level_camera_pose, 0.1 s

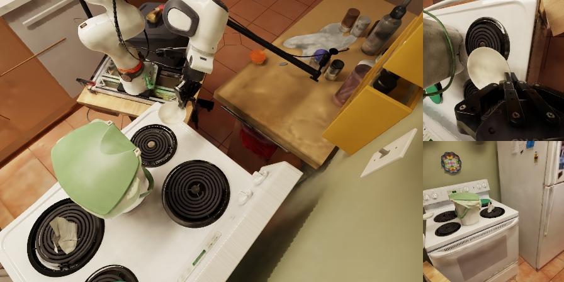R -101 682 492, -36 86 -37, 56 52 65, 6. Camera 826, 1 89 45, 100 -1 0
R475670373464586463556552565006

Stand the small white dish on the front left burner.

R470673368465585461557552564000
